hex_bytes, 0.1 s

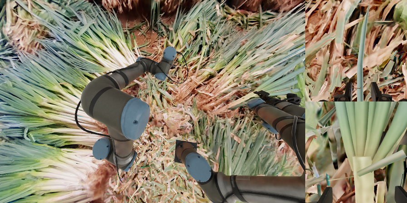R 804 740 187, 11 79 61, 55 46 -70, 87. L 86 725 471, 7 94 32, 98 0 -20, 30. Camera 947, -7 98 21, 100 7 0

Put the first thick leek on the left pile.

8037F47FA8008008000C0800800800800800800A6D
